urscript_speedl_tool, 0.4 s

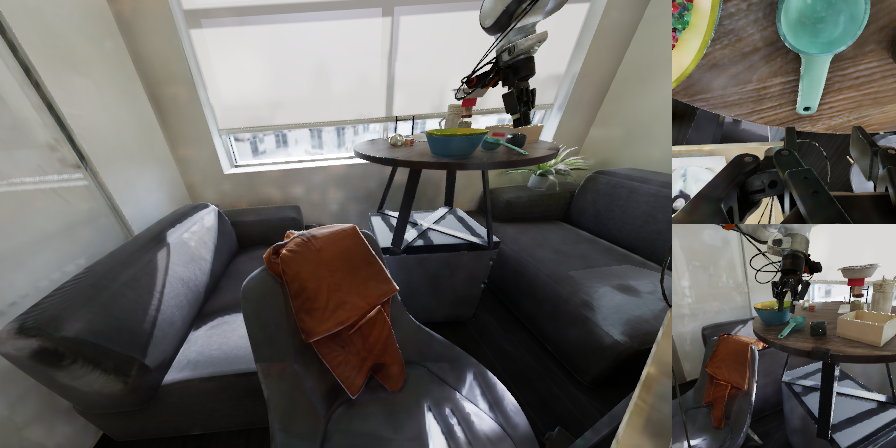R 555 62 693, 20 93 -31, 87 -2 49, 43. Camera 150, -3 47 88, 100 6 0

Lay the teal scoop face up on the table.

speedl(in_tool([0.004, 0.002, -0.004, 0.00, -0.01, -0.01]), a=5)
rq_move(130)
